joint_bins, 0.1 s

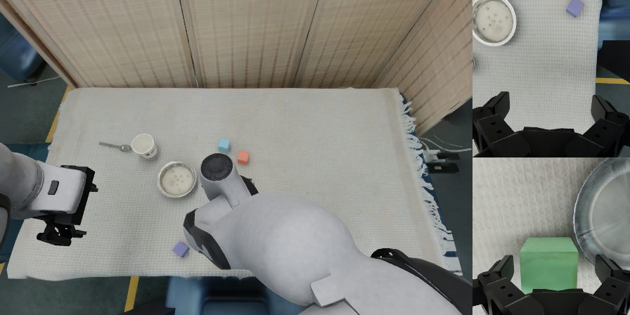R joints 17 21 10 -137 -10 157 86, 436 -17 31, 0 -1 -100, -100 9 0, 85. L joints 1 -41 0 -153 0 113 45, 332 256 318, 2 -1 -100, -100 -2 -2, 85. Camera 240 -74 858, 40 3 -91, 7 -100 0

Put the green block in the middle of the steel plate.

128 128 128 128 128 128 128 253 128 128 128 128 128 128 128 255
